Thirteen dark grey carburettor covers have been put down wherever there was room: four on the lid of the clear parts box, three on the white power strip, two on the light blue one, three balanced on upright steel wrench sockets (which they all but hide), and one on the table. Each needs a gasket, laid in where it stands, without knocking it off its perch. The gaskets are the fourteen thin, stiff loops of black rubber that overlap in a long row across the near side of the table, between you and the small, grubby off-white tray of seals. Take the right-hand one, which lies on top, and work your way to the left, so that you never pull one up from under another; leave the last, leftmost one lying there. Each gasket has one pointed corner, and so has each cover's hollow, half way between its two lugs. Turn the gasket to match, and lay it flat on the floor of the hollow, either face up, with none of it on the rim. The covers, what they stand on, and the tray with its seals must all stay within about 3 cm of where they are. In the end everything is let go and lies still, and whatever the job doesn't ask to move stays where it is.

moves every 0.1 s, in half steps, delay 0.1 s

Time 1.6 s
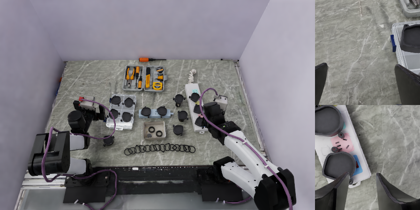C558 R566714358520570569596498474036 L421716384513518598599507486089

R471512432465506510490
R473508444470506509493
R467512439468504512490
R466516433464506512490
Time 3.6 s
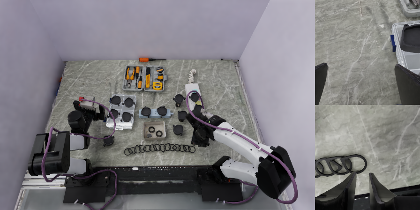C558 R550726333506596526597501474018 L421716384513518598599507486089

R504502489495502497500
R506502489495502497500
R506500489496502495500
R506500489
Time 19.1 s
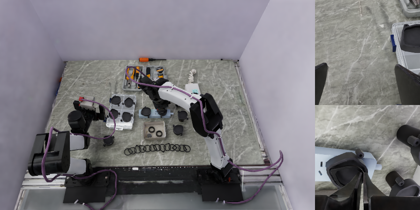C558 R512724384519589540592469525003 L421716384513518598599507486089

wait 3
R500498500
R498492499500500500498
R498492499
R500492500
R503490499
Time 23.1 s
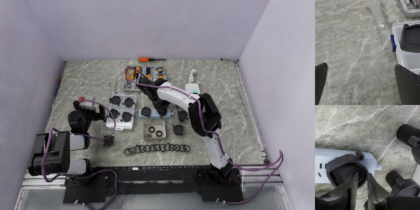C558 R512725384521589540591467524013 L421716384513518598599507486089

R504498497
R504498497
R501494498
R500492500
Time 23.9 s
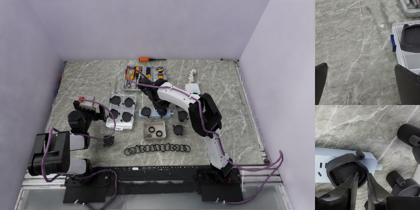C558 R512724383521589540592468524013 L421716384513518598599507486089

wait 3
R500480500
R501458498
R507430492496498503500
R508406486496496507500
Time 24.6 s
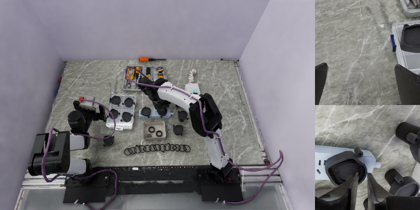C558 R512722383521590539591467524013 L421716384513518598599507486089

R525400459494494511500
R542402432493490512500
R555428416492488511500
R561460408487488507500
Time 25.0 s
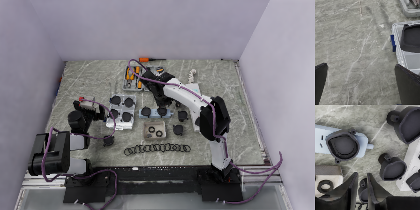C558 R516706376513591540593475526013 L421716384513518598599507486089

R550488420486488504500
R545510426485488503500
R544520424485488503500
R540518431487488507500
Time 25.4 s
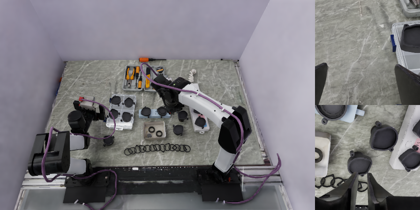C558 R525704362509593535593479531013 L421716384513518598599507486089

R535518432493488510500
R530520437493488512500
R528528440493490510500
R527538442493488510504
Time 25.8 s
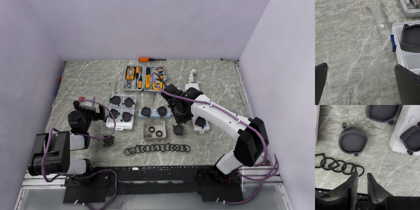C558 R533706350503595532593485534013 L421716384513518598599507486089

R523546444492488511500
R524550447493488510500
R519556453492488511500
R512560461493488510500
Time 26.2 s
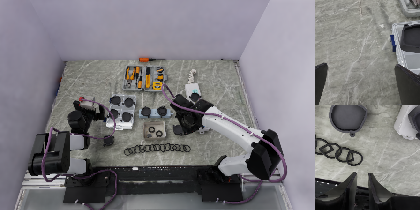C558 R539713340498596529592490537016 L421716384513518598599507486089

R509564466493488510500
R503548481493490508500
R497542494496490507500
R492538502498492508500
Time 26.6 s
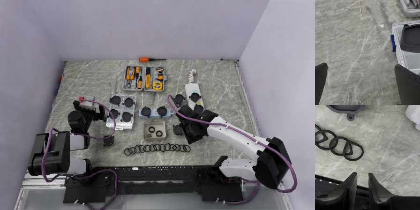C558 R542720335494596526591495541016 L421716384513518598599507486089

R494542503497492505500
R495540502495494504500
R493532505497494505500
R493528505497494505500
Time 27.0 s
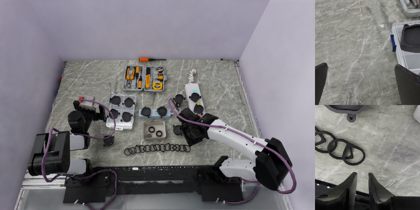C558 R542725334491597524591498542016 L421716384513518598599507486089

R495528504498494504500
R496526503496494503500
R496526503496494503500
R497522505496494503500
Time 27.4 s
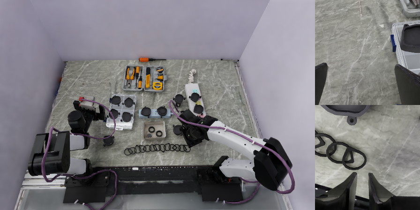C558 R542729333490597524590499543016 L421716384513518598599507486089

R497516505
R497512505
R496510503
R498510504
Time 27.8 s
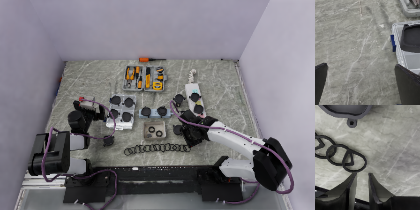C558 R542729334488596524590500543016 L421716384513518598599507486089

R499510502
R499510502
R500510500
R500506500
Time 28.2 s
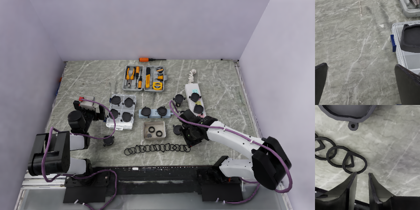C558 R541730334488597522589501545016 L421716384513518598599507486089

hold
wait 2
R503510499
R505518498
R507524499
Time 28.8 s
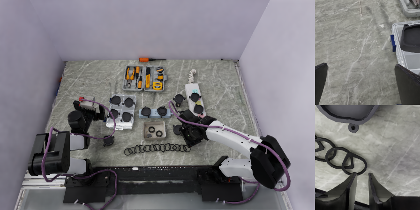C558 R542732334488597522589501545016 L421716384513518598599507486089

R504518500
R501516503
R497514505
R498514504
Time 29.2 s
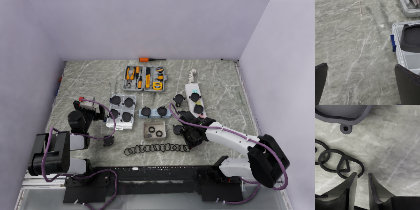C558 R543735334489597522589501545016 L421716384513518598599507486089

R498508504
R496502503
R496502503
hold
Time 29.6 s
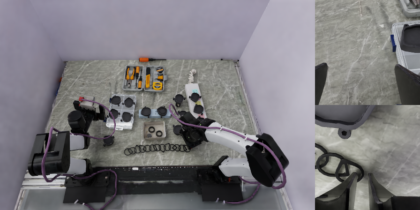C558 R543736334488597522589501545016 L421716384513518598599507486089

R500506500
R501508498
R501508498
R500506500
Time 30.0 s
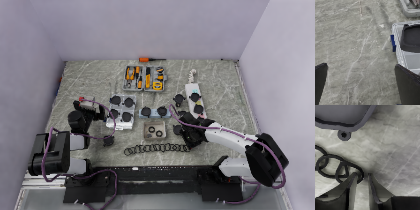C558 R543737334488597522589501545016 L421716384513518598599507486089

R500504500
R500504500
R500504500
R500504500
R500504500501500498484
R500504500501500498484
R498504499500500500490
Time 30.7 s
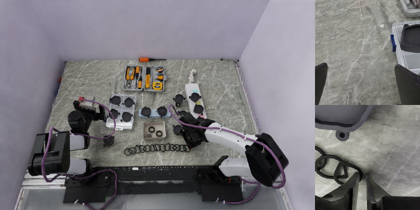C558 R543737334489597523589500545003 L421716384513518598599507486089

R496504498
R496504498
R496504498
R496504498
R496504498
R498504499
R498504499
R498504499
R498504499
R498504499
R496504498
R498490499
R498476499
R500458504502490496498
R503440511504478493498
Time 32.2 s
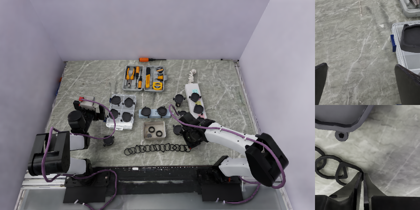C558 R543736334489597521589500545003 L421716384513518598599507486089

R510424533507462490498
R516418550511452488498
R529428559512446486498
R537436561511442483498
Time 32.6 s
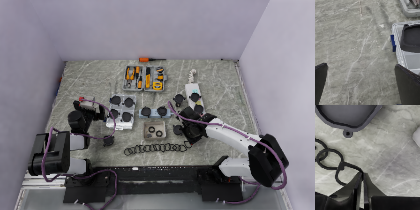C558 R544727340489596524580495560003 L421716384513518598599507486089

R542448561511438481498
R540454565511436481498
R538458568514434483498
R538460573515434485498
